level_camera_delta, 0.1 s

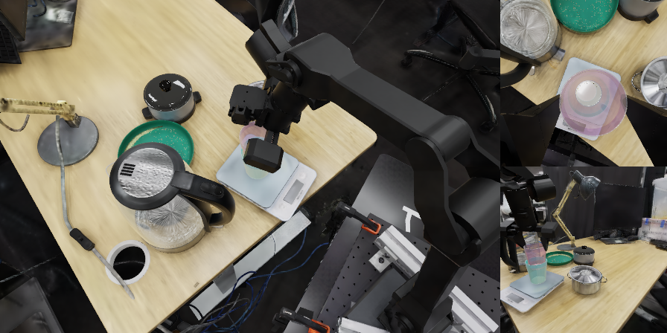R 18 539 340, -32 94 9, 22 -1 97, 71. Camera 698, 0 89 46, 100 0 0

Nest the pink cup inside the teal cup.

R500510500500500500494
